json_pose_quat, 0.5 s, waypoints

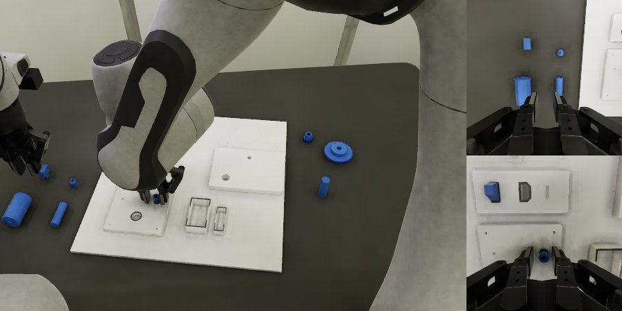R 372 78 35, 1 -2 -100, -26 -97 1, 25. L 402 291 127, 0 0 -100, -26 -97 0, 21. Camera -151 5 702, 67 -10 -74, -15 -99 0
{"right": {"position": [0.372, 0.078, 0.035], "rotation": [0.008, 0.991, -0.131, 0.007], "gripper": 0.025}, "left": {"position": [0.402, 0.291, 0.127], "rotation": [0.001, -0.991, 0.131, 0.000], "gripper": 0.021}}

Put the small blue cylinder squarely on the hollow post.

{"right": {"position": [0.371, 0.061, 0.097], "rotation": [0.008, 0.991, -0.132, 0.008], "gripper": 0.024}, "left": {"position": [0.442, 0.253, 0.088], "rotation": [-0.004, -0.991, 0.134, -0.004], "gripper": 0.029}}
